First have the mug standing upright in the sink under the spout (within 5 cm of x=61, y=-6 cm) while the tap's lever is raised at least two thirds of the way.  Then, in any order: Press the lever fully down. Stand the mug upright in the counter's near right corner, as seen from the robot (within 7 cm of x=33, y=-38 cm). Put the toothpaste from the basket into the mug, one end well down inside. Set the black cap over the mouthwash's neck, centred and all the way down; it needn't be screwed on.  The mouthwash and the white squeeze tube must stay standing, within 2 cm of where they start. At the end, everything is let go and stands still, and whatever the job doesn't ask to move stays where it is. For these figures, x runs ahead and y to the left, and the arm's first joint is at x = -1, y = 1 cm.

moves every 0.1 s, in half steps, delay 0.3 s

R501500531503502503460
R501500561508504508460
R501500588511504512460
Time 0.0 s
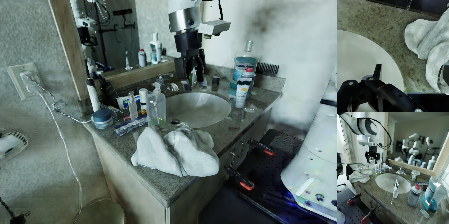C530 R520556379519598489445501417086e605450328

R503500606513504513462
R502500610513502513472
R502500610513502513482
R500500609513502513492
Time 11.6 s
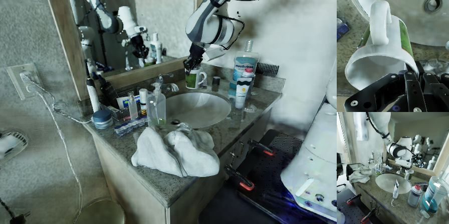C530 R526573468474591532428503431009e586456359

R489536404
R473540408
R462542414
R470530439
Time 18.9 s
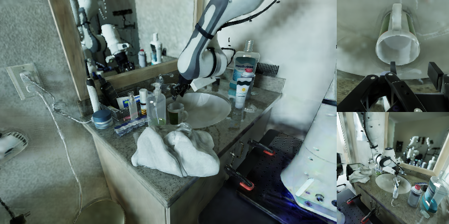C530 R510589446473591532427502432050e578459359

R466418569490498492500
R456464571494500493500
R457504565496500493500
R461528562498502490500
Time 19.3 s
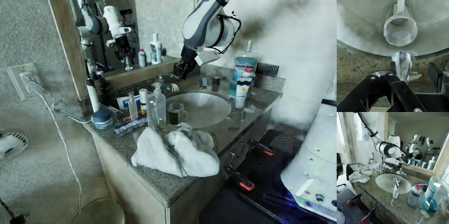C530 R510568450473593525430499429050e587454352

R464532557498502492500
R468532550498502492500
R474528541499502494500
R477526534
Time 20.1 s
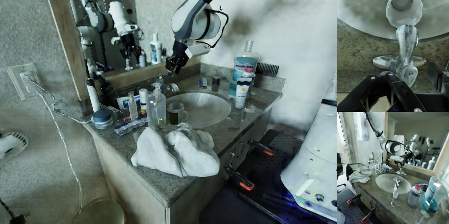C530 R503569459475594525430500428050e580457358

R485518524
R486514521
R488512519
R490510519
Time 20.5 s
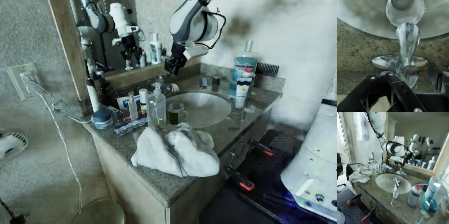C530 R502571460475594524430500428050e579458360

R489510517
R491510516
R495508513
R500506508
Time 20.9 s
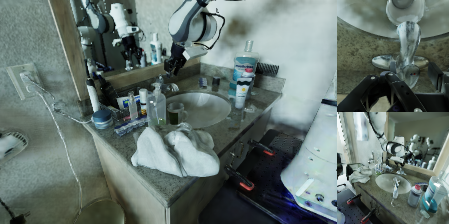C530 R501572461475594525430500428050e578459361

R503502503
R504498499
R503496497
R503496495
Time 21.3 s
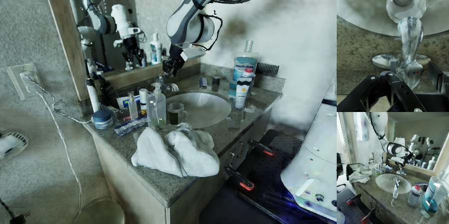C530 R500573463476594524429500429050e576460362

R503496495
R505496495
R505496497
R505496497
R505496497
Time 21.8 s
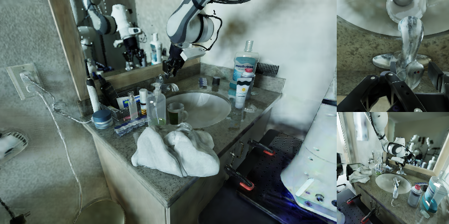C530 R500573463476594524429500429050e576460363

R503496495
R503498495
R503498495
R503500495
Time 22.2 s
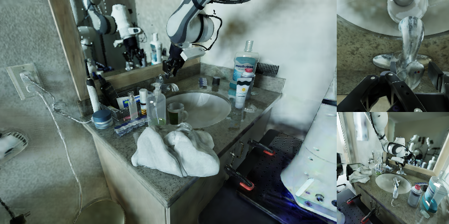C530 R500573463476594524429500429050e576460363

R503502495
R503502497
hold
hold
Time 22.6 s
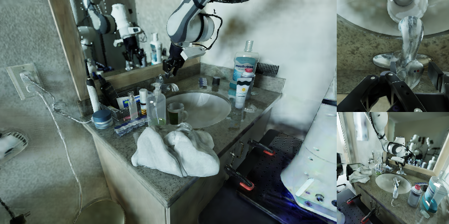C530 R500572463476594524429500429050e576460362

R498500500500500500460
R498500498500500500460
R498500498500500500460
R498500498500500500463
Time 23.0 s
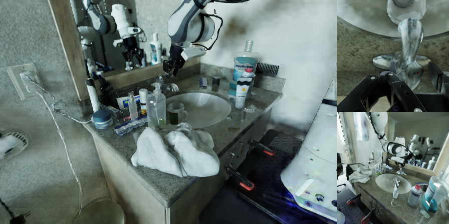C530 R501573463476594524429500429048e577460362

R500500502500500500473
R500500502500500500473
R495492507500500500473
R490484512
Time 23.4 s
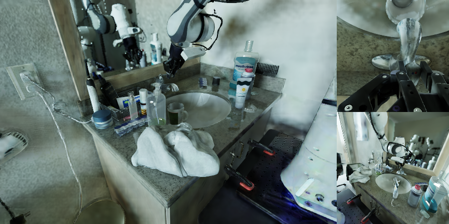C530 R500573462476594524430500429027e577460362

R484474520
R477464526
R470458533
R464452539
R462452541
R462456541
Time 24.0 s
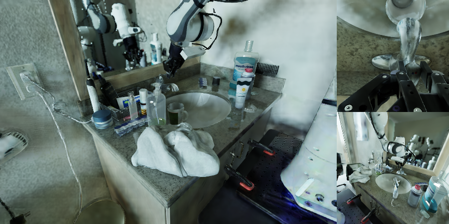C530 R499571463477595523430500429027e576460362

R467466536
R472472531
R474476528
R475478526
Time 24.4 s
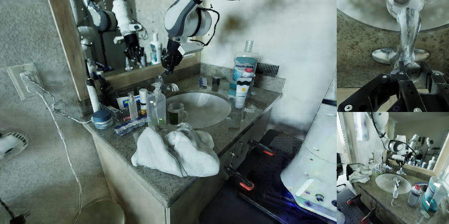C530 R498568465477595522430500429027e576460363

R475478526
R477480526
R479482523
R484488518
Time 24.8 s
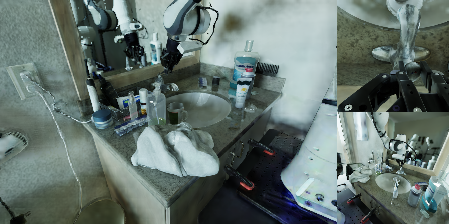C530 R497567466477595522430500429027e576460363

R488494513
R490496510
R493500508
R497502505
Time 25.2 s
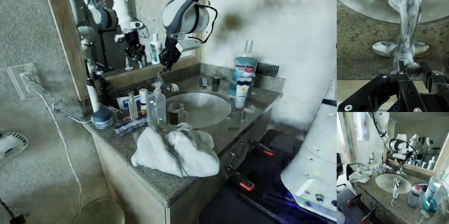C530 R495565468477594523430500429027e575461364

R498504502
R500506502
R500506502
R500506500
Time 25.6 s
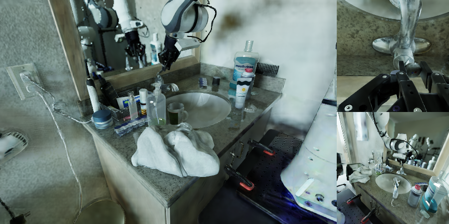C530 R494564468476594524430500429027e575461364

R500506500
R500506500
R500506500
R502506500
R502506500
R502506500500500500514
R502506500500500500513
R502506500500500500513
R501506496500500500506
R500500492
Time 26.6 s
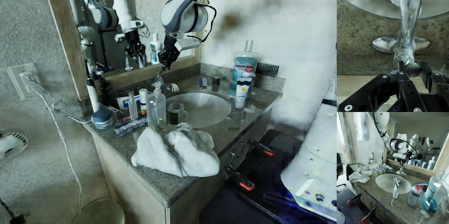C530 R494564469476594524430500429034e574461364

R500496490
R500494490
R502494491
R502494491
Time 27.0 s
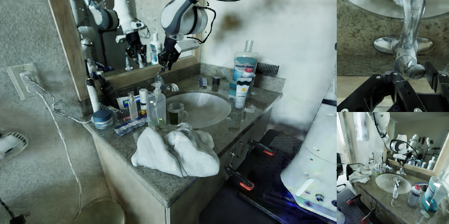C530 R494566470476594525429501429040e574462365

R505494493
R505494493
R505496493
R505500493
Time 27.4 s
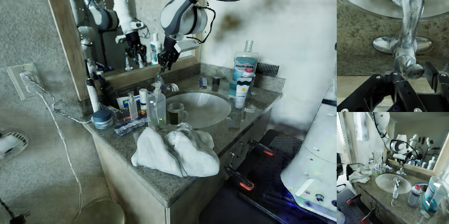C530 R494566469476594525430501429040e574462365

R505484493
R503468493
R498458511
R493458526
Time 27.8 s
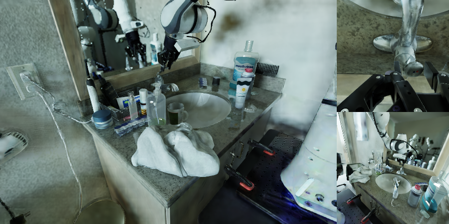C530 R494565469476594525430501429040e574461364

R504474536
R516494544
R518512537
R515522530
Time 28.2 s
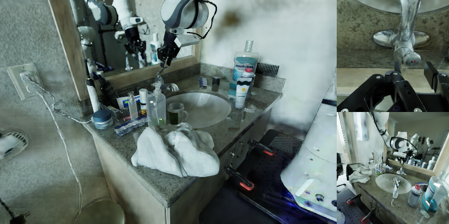C530 R493558470475593525429500429040e576460363

R510526516
R508526507497496497500
R510526500498494498500
R515528495500494498500
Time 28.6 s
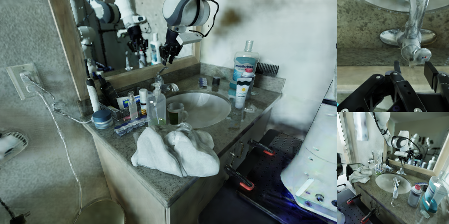C530 R497559473476594525428500431040e576461364

R519528494500494498500
R523530491
R524532489
R523534491
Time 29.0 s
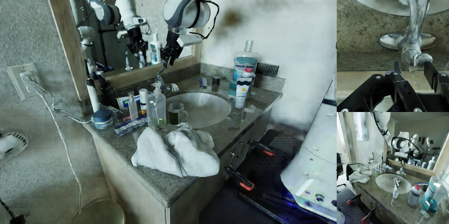C530 R498561472476594524428499431040e576461364

R520530496
R516528498
R515526501
R511522504
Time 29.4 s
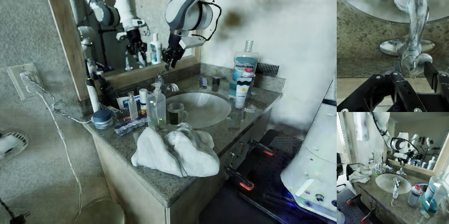C530 R500564469477594523428499431040e577460363

R509522504
R509520504504494499500
R509520504504494499500
R509518504
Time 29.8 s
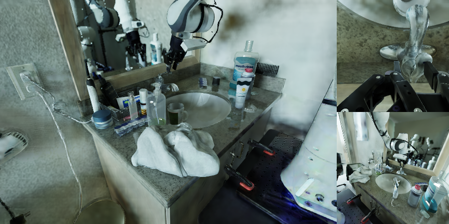C530 R501566468477594523428499431040e578459362

R505514505
R504510507
R504506507
R502506510
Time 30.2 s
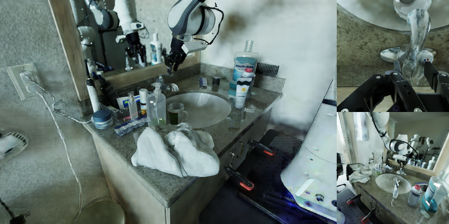C530 R502567467477594523428500431040e578459362

R502506510
R502506508
R501506506
R501506504
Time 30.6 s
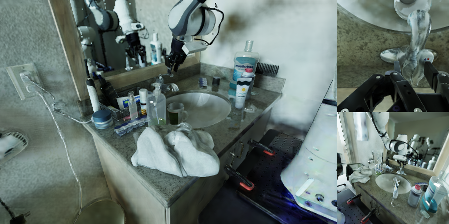C530 R503568467477594524429500430040e578459363

R498506502
R498506502
R498506502
R498506502
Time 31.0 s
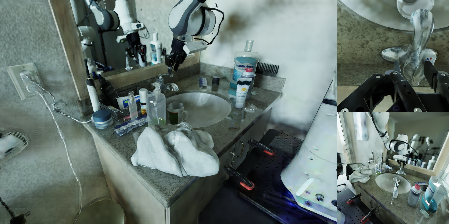C530 R503568468476594524430501429040e578459363

R498506502
R498506502
R498506502
R498506502
R498506502
R510478498498502500522
R519450494498504500522
R540444505494520499520
R558442514489534498510
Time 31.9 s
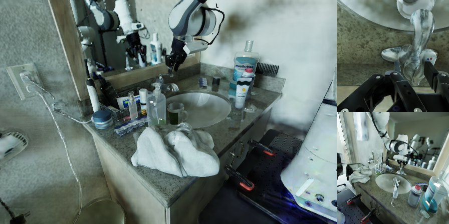C530 R503568468476594524430501429042e578459362

R571454523485546495500
R575466533482552494500
R574474537482554492500
R571480542481556490500
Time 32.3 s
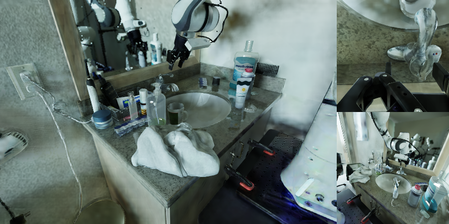C530 R509563471477594524422498437062e580458362

R570482546483556489500
R567486551483558489500
R567488553483558489500
R567490555483558487500
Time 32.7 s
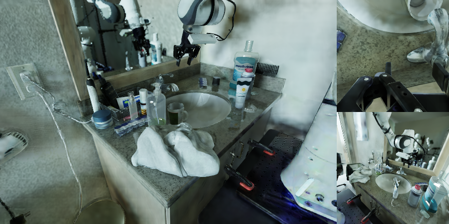C530 R519561475484596521409493459062e582458363

R567488555483558487500
R570488556483558487500
R572490558483558487500
R577492559483558487500
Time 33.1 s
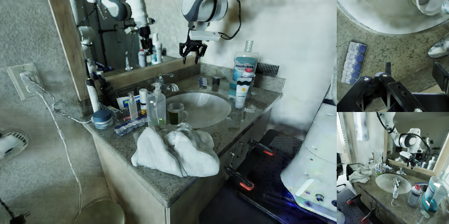C530 R529561482490598516402492484062e581460366

R579498558483556489500
R580504558484554491500
R566504549486546493500
R566512547489540494500
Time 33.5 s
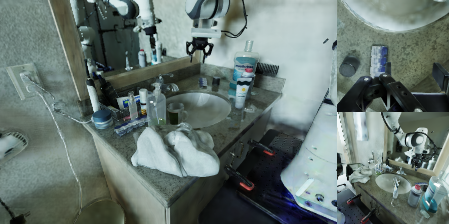C530 R541562489496599510401495510062e579464372

R565516545489534494500
R567518543489532496500
R552510533491526496500
R545506529491522498500
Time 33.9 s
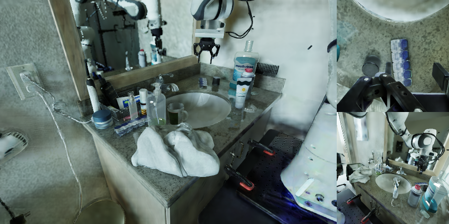C530 R552566496499600506404497528062e579468378

R536502523493520497500
R531500520493518497500
R529498518493516495500
R524496515493514495500
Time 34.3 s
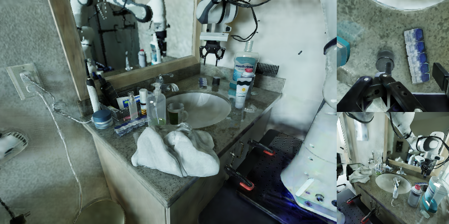C530 R560570500499600503407497536062e580471383

R520494514493514497500
R517492513495514497500
R517492511495512497500
R516490509495512497500
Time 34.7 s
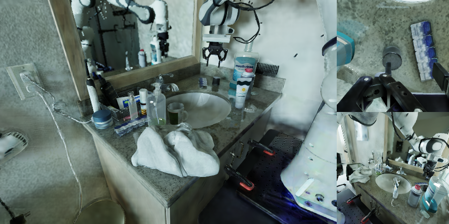C530 R565572503499600502408498539062e580473386

R514490509495512497500
R510488508495510497500
R505486505495510495500
R503484503495508495500
